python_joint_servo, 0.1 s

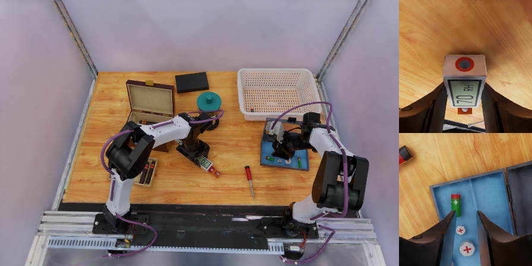R joints -11 88 51 -44 -41 -79, 285 -278 66, 24 62 -75, 94 -34 3, 25. L joints -41 117 80 -51 3 -93, 260 20 21, -1 -6 -100, 78 -62 3, 40. Camera -167 0 976, 50 3 -86, 2 -100 -2
right.servo_j([-0.199, 1.541, 0.897, -0.767, -0.714, -1.379])
right.gripper.move(0.025)
left.servo_j([-0.719, 2.042, 1.404, -0.891, 0.046, -1.619])
left.gripper.move(0.040)

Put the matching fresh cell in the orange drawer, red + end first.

right.servo_j([-0.196, 1.550, 0.896, -0.795, -0.736, -1.380])
left.servo_j([-0.717, 2.077, 1.398, -0.923, 0.017, -1.618])
left.gripper.move(0.000)
